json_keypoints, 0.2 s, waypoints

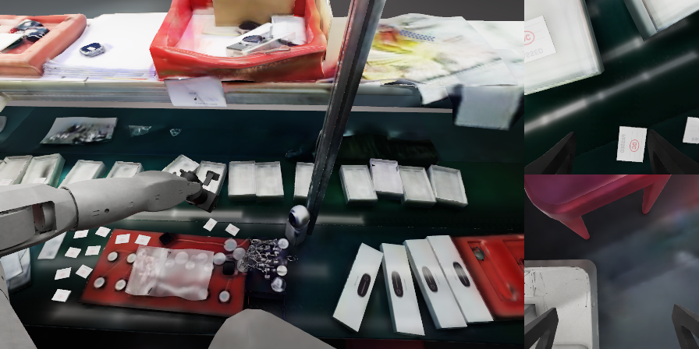R 207 -328 -149, 29 1 -96, -1 -100 -1, 89. L 498 497 73, 27 0 -96, -1 -100 -1, 57. Base. Head 26 52. Camera 126 78 912, 55 28 -78, 44 -90 -1
{"right": {"points": [172.4, -329.1, -34.0, 207.9, -273.5, -148.2, 206.9, -382.9, -149.3]}, "left": {"points": [466.3, 496.9, 188.6, 498.2, 459.0, 72.7, 498.6, 535.8, 73.2]}, "base": [0.0, 0.0, 0.000], "head": [0.451, 0.901]}

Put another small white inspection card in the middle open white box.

{"right": {"points": [172.5, -329.2, -34.0, 207.9, -273.6, -148.2, 206.9, -382.9, -149.4]}, "left": {"points": [452.4, 486.8, 177.2, 481.9, 447.6, 61.1, 484.6, 524.7, 61.3]}, "head": [0.451, 0.904]}
